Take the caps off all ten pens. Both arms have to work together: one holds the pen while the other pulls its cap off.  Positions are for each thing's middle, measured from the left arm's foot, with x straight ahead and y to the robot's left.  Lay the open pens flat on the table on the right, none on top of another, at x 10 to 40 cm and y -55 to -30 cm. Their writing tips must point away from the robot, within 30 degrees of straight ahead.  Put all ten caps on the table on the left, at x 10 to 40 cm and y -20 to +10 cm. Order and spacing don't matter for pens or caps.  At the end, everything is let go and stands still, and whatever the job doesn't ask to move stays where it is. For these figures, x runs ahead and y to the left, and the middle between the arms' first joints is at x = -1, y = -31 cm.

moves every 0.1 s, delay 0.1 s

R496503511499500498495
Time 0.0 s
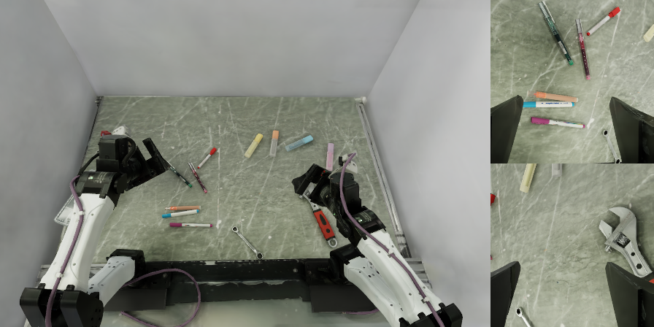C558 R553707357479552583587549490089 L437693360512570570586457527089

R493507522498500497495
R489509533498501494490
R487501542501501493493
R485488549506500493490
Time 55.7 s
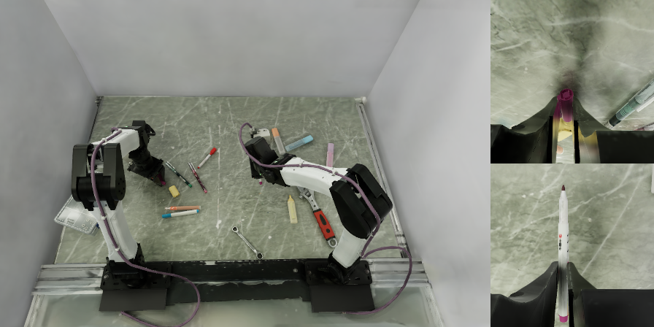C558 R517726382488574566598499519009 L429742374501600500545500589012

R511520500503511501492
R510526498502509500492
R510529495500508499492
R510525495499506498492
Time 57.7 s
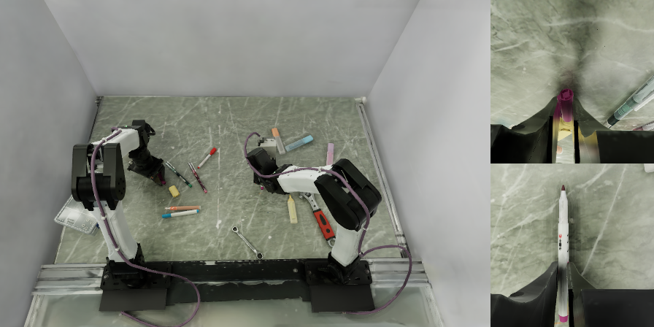C558 R521738383496571570600501506009 L429741374501600500545500589012

R501501498
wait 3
R500500499500500500516 L500500500500500500519
R500500499500500500516 L500500500500500500519
R500479499500500500515 L500480500500500500517
R500458500 L500461500
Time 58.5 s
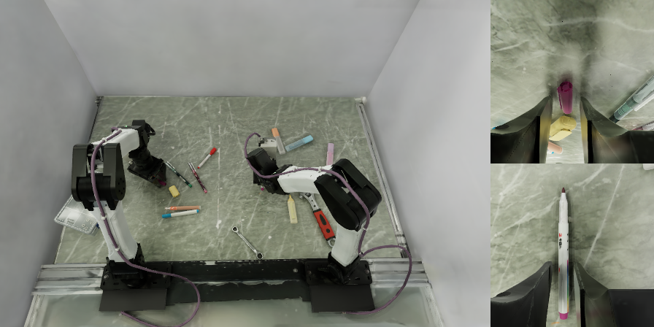C558 R521739383496572570600500505023 L429741375501600500545499589029

R499441501 L500447499
R494424506503500503500 L501440496
R481438507504498504500 L501454491
R473464501502496502500 L501471488
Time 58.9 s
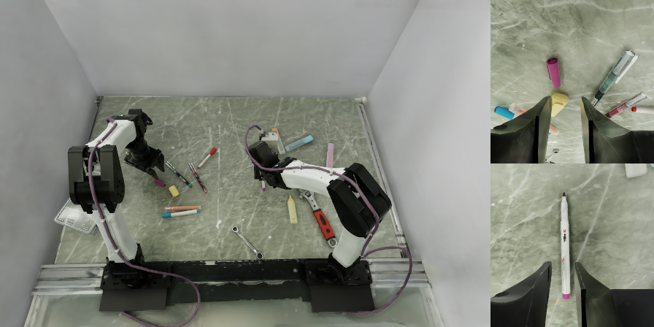C558 R521727383497572569600499505024 L428729378500600503545497589030

R465489496500493500500 L501488487497499500500
R458499494499491499500 L501495488497499500500
R455501498499490500500 L500495493
R453498501501490501500 L500495494
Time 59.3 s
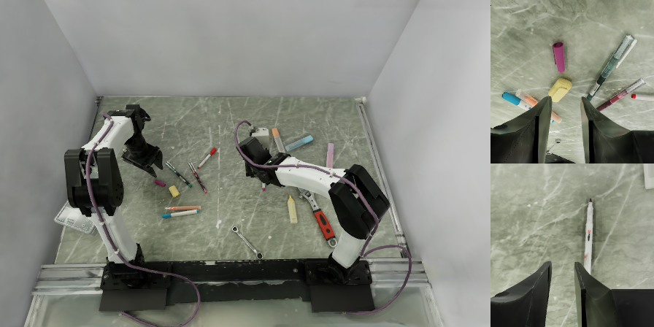C558 R512723381493572569599499512024 L429725376500600501545499589030

R452495502502490502500 L500496495
R450494502502489502500 L501496497
R449495502502489502500 L500498497
R449495502501488502500 L500500497
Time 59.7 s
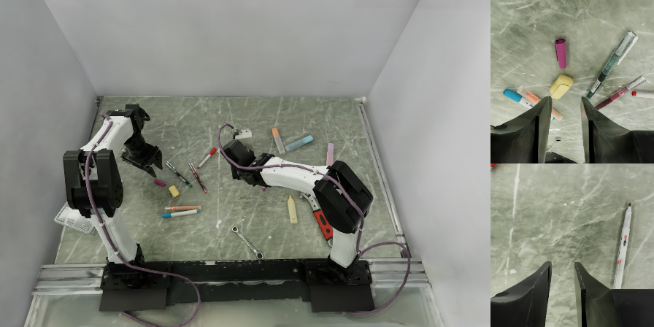C558 R500725380487572568598499520024 L429724375500600502544498590030

R449496501501487502500 L500503497
R449496499501487502500 L500503498
R449497498500486502500 L500502499
R448497497500486502500
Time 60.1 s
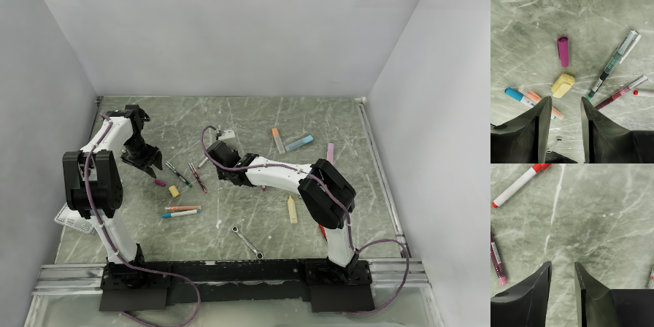C558 R487726380481572567596499528024 L429724375500600501544499590030

R448497497500486502500
R450498497500486501500
R462497497500488501500
R468502497500489501500
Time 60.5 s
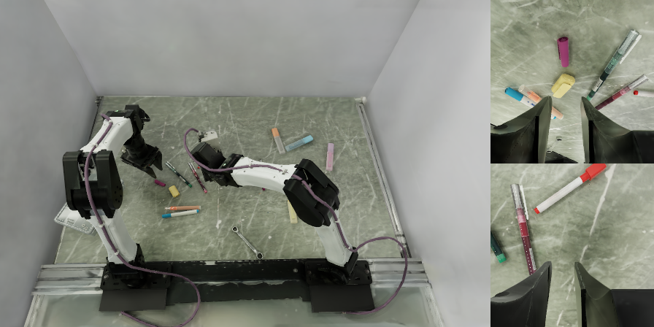C558 R475727380475572565593499537024 L429724375500600501544499590030

R474505497499490501500
R474507499500490502500
R474505499500490502500
R477503499501491503500
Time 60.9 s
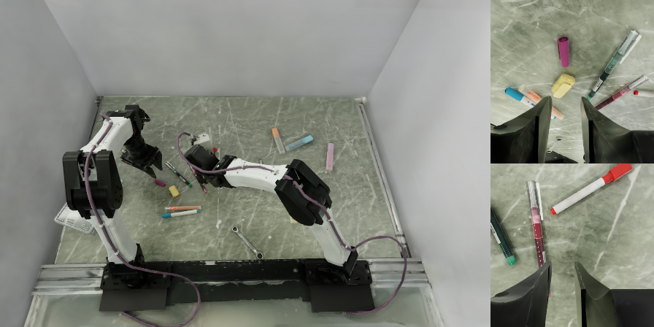C558 R471732379473573562591497542024 L429724375500600501544499590030

R477498501502492505500
R477496503502493506500
R478497503502494506500
R480500502502494505500
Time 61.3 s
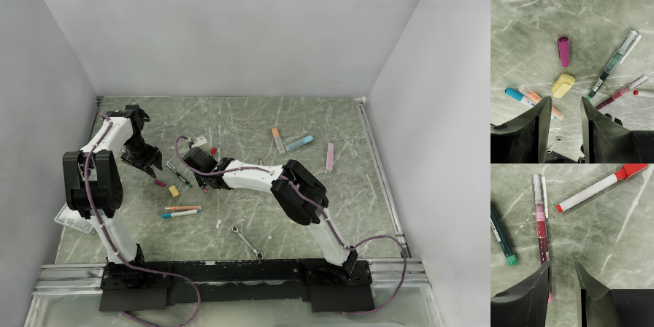C558 R470734378472574561589497545024 L429724375500600501544499590030

R480502502502494505500
R481499501502494505500
R482497501502495505500
R484496500501495504500
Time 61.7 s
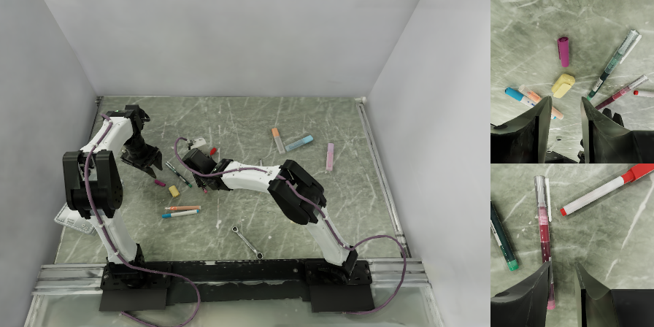C558 R468736379470573561589498546024 L429724375500600501544499590030

R485496500501495504500
R486496499501495503500
R486496499501495503500
R487496500501496503500
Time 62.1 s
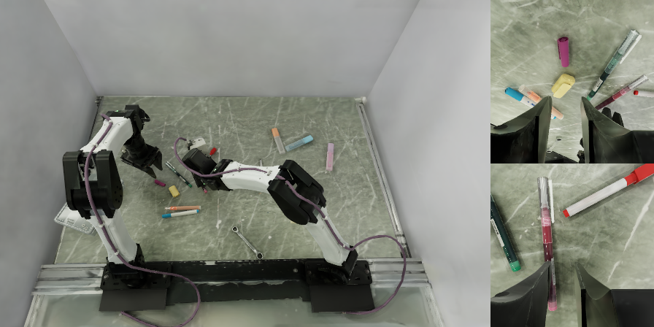C558 R467737379469573561588498547024 L429724375500600501544499590030

R489495501501497503500
R492493502501499503500
R495493503
R498495502
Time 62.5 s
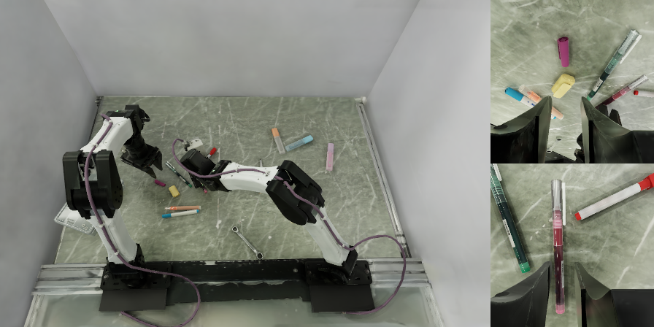C558 R465736378466572560587500550024 L429724375500600501544499590030

R500498501
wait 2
R500506499500499500500
R499513498
R499516498
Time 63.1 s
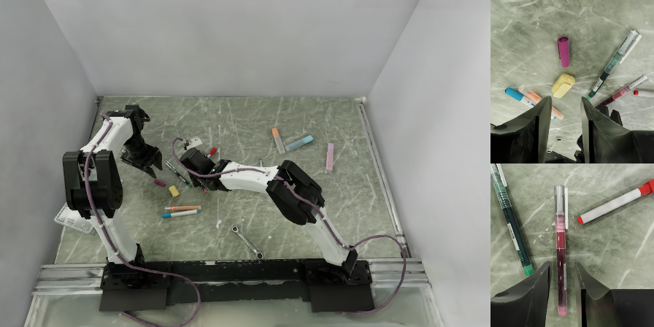C558 R464736379465572560587500550024 L429724375500600501544499590030

R501520497
R503520496499498498500
R505517495499498497500
R506515494499499497500 L505497507500503500500
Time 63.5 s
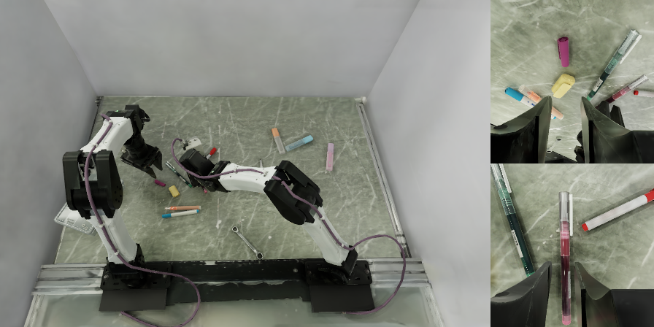C558 R462737379463570561586502550024 L429724375500600501544499590030

R507514494498499497500 L510494514500506500500
R508515494498499497500 L517489523500510500500
R508515494498499496500 L522484530501513500500
R508514495498500496500 L524482531501515500500
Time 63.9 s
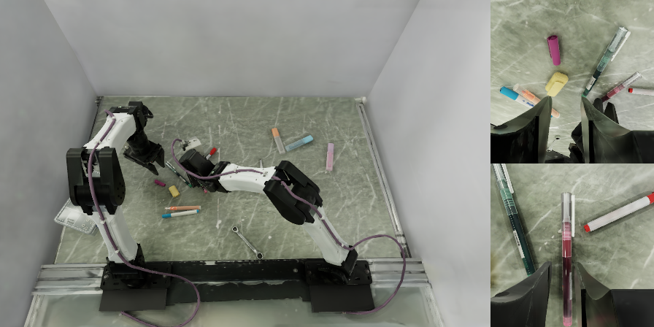C558 R462738379462570561586502551024 L431723379500600501548499588030

R504508497 L524482528501516500500
R503504498499500499477 L523482526500516500500
R502503498499500499477 L523483524499517500500
R502487499500500499484 L521484521499515500505
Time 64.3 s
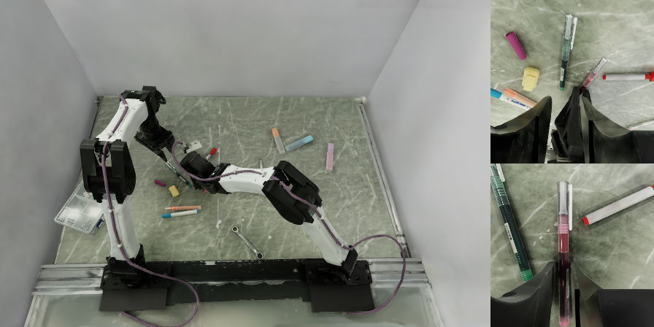C558 R463740378463571560586501551013 L439718390501600504559496580030

R502472499500500499493 L518486516498514500506
R502457500500500499493 L516488512498513500505
R503457500500500499493 L511491506498510500500
R502444500 L515496499498510500500
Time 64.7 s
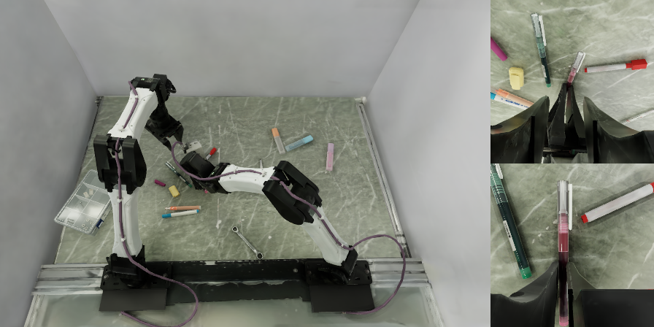C558 R464740378465573559586499551009 L444714397501600505569496573035

R499433502502501503493 L518500491498511500500
R496426505503501505493 L520501492499511500500
R496434500504500506493 L520505489500512500500
R500449494503499506493 L517508485500511500500
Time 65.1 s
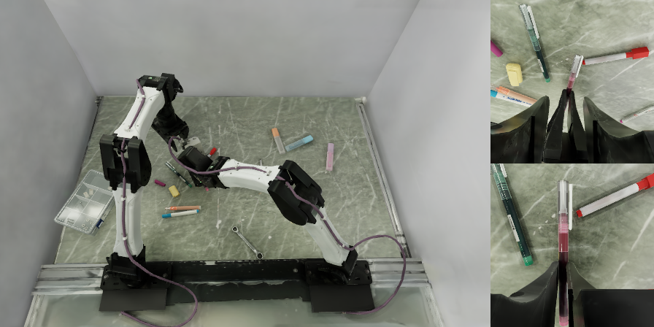C558 R465734377468575557586497552009 L448714396501600503574497567035

R504465490503499504493 L512509484501510500500
R505475488502499503493 L510498491505508499500
R505480489502499503493 L510488498509507498500
R503478492502499504493 L509484502510505497500
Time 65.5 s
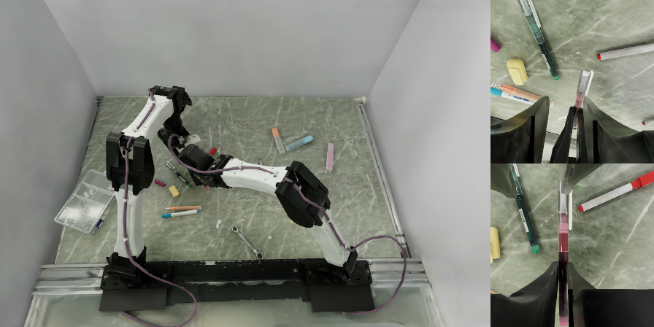C558 R466728374466575557585498553009 L452722388499600495580504560035

R501474494503500506493 L508487501508504498500
R498469496504500507493 L508491500507504498500
R497468496504499508493 L508493499506503498500
R496469496504499508493 L508492498506503498500
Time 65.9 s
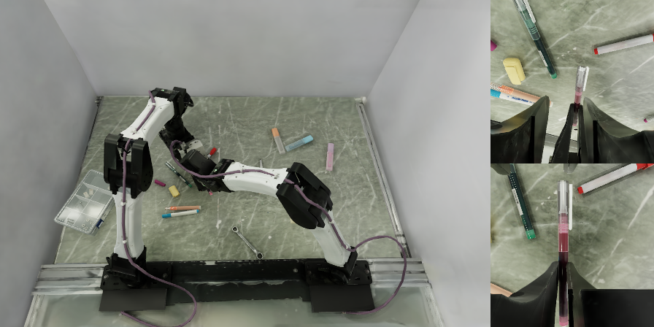C558 R468730371468576556584496554009 L453722387500600498581501558035

R496470498504500508493 L507489501506503498500
R495471501504500508493 L506486504506502498500
R493470503504500508493 L505486505506502498500
R493470504504501507493 L504486504506502498500
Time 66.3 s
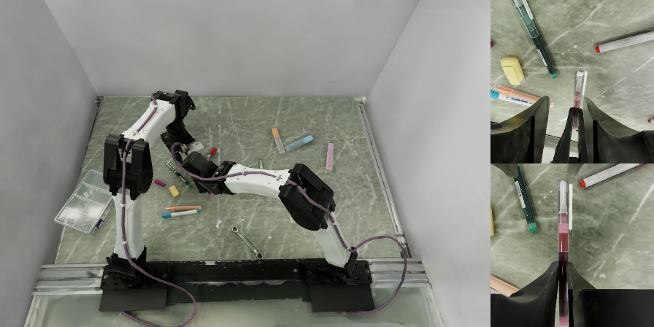C558 R469730369467576556584497555009 L454723385500600498582501557035

R493470504504501507493 L504486504506502498500
R494470504504501507493 L504486504506502498500
R494471504504501507493 L504487503505502499500
R495477503503501505493 L503492503503501499500
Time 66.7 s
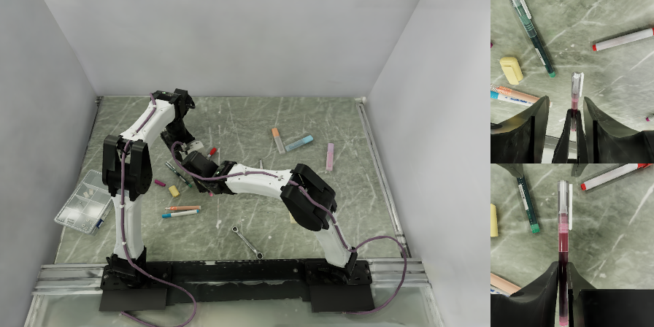C558 R468727369465575557584498555009 L455721386501600501582499557035

R496489503502501503493 L502498501
R498500502 L500502501
R499505501 L500502501
R499505501 L500502501
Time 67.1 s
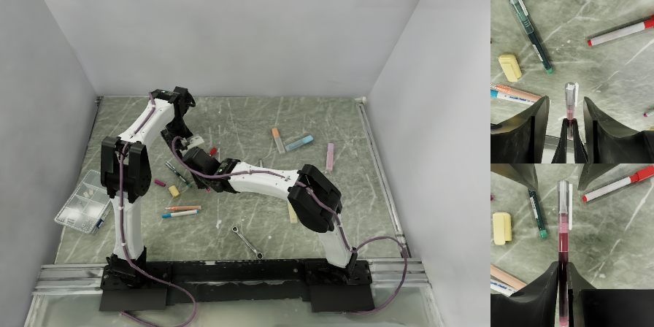C558 R467721370461571558584500555009 L455719386501600503583497556035

R499504501 L500502501
R500504502 L500502501
R500504502 L500502501
R500505502 L500502501
R500505501 L500502501
R501506501 L500502501
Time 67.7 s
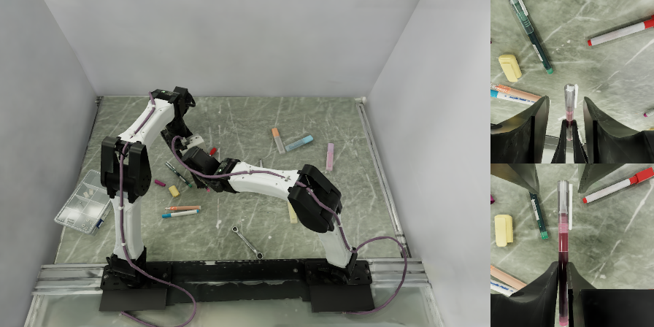C558 R467721370461571559584501554009 L455719386501600503583497556035

R501506500 L500502501
R502505500
R501503500 L500502501
hold
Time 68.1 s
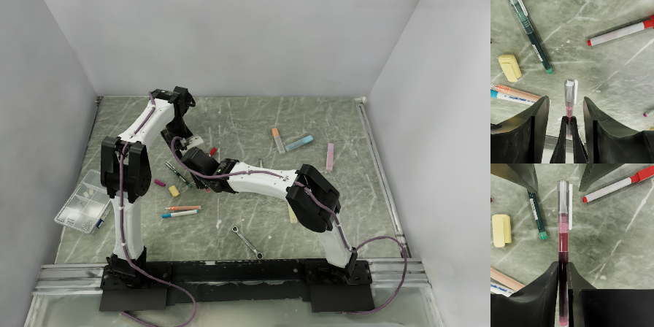C558 R467722370462571559584500554009 L455719386501600504583497556035

L500502500
hold
hold
hold
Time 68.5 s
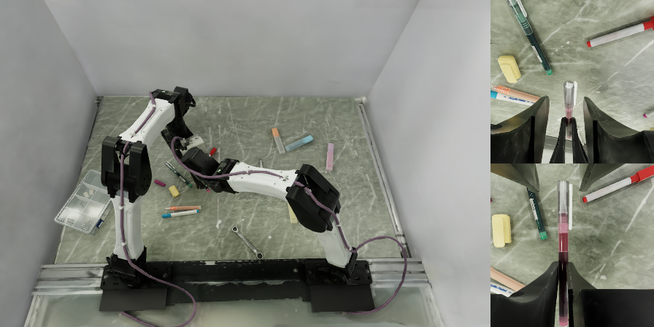C558 R467722370462571559584500554009 L456719387501600503583497556035

hold
L505512494498501501500
L510523487497502501500
L510525487497502501500
L508523487496502501500
L505511494
L502506498
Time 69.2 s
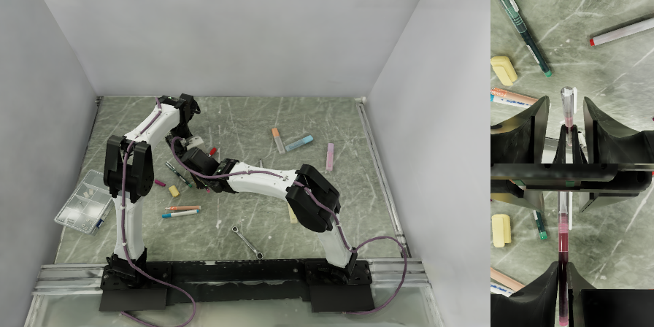C558 R467722370462572559584500554009 L458724384501600501585499553035

L500505497
L500505496
L500505495499499501490
L500505495499499501490
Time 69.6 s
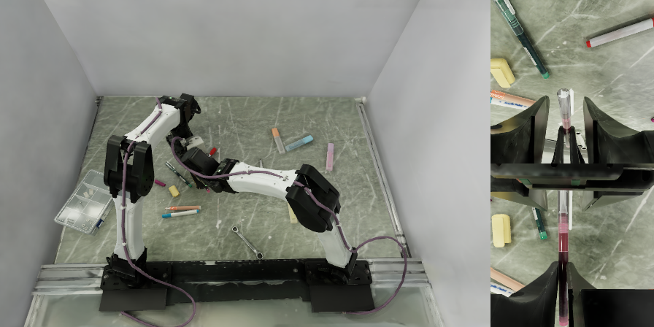C558 R467722370462572559584500554009 L458724384501600501585498553035

L499505495499499501467
L500503497499499501474
L500500499500499500483
L499500498500500501488
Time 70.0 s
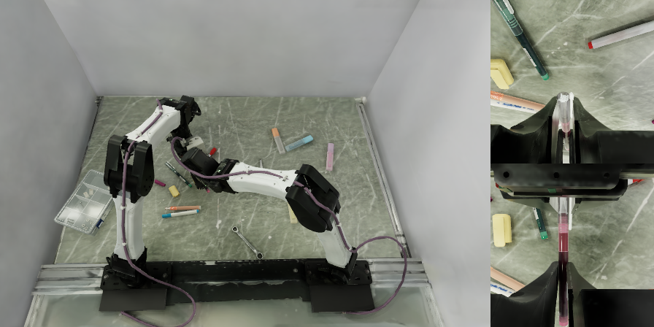C558 R467722370462572558584500554009 L458726384501600500584499554013

R503500496499499498493 L497496503502499501488
R506500493498499497493 L495492508504499502488
R510498487495498494492 L492486517508499503490
R514497481493497492493 L488480526511498504490
R519493475490496489493 L485473535515497506490
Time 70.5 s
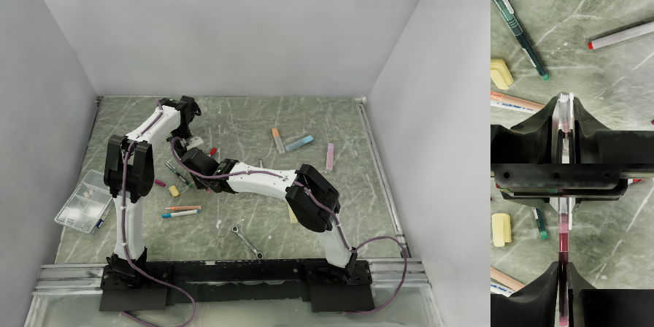C558 R467722370462572558584500554009 L459726384501600501584499554013

R523491469488495486493 L482467543519496507490
R526491464488495486493 L478472549518496506490
R529493459488495487493 L473478556518496506490
R539502466488497488493 L463487550517497505490
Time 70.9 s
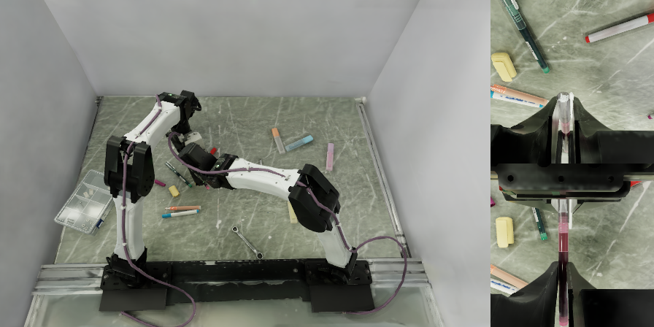C558 R467717371464572559585498553009 L458720385500600502584499554013

R548509472488498489493 L452496543516497505490
R549511487492504493493 L447501519509498503490
R545504504497509499492 L452502499503501502490
R542495515501513503492 L458497493502504500490
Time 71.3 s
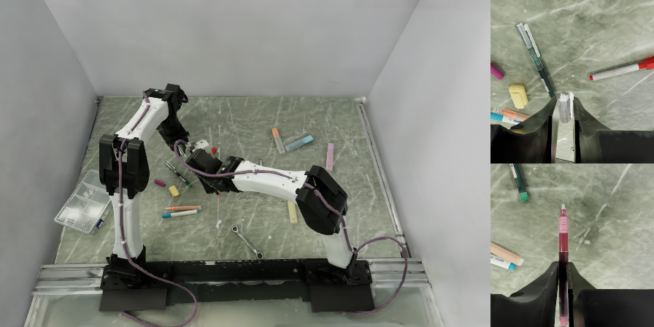C558 R478722364473581552584493554009 L446723394496599509581498559013

R540490522504515506493 L460490494504505499490
R537488525506516508492 L460489495504505498490
R536488526507517508493 L460491493503504497490
R535490526508517508492 L461494492501504497490
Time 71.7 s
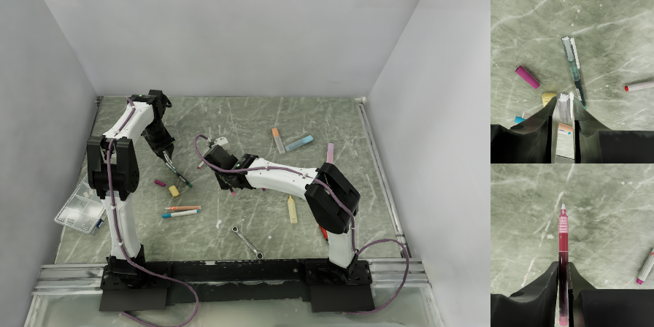C558 R491725369480581555590494542009 L434725389495600506581500558013

R536490527508517507492 L461496490501505497490
R536491526508517507493 L462496490500505497490
R537490527508517507492 L462496488501505497490
R534496525508517507492 L466501491501505497490
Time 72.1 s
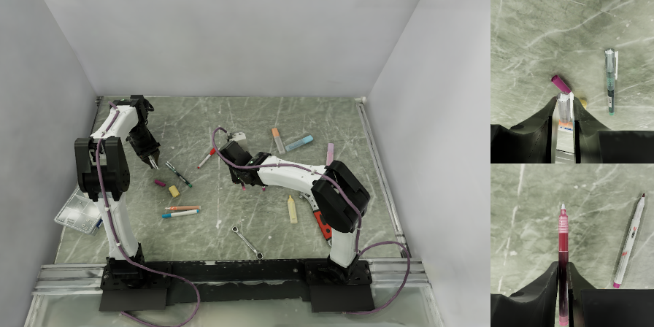C558 R502727377487578561596495527009 L423728384497600501581502558013

R530502522508517506492 L470507491501505497490
R519500515507513505492 L480504497502505498490
R510505509506509505493 L488509502503504498490
R504510506505507504492 L495511505503504498490
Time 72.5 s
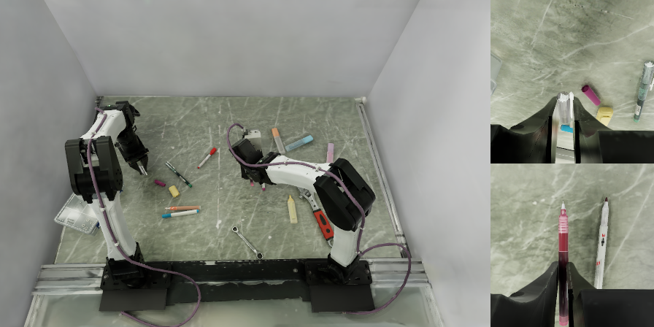C558 R510729382494575566599497513009 L414731380498600498582503557013

R504516503504506503492 L497516505502503498490
R505517502503505502493 L497516504502502498490
R504518501502504501493 L496517504
R504516500501503500493 L496516503
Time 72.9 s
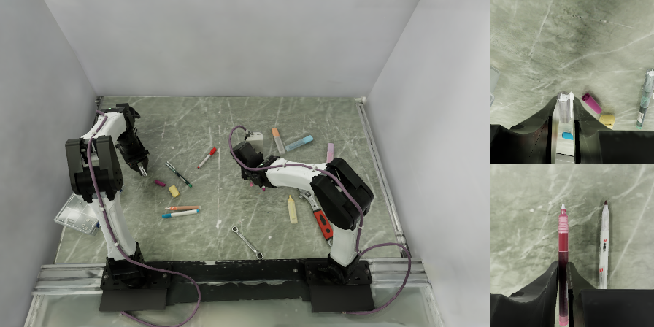C558 R510732384494572569600500508009 L414735381499600499583502555013

R503513500 L496514504
R503513500 L496513504
R504514499 L496513503
R505514498 L496513502
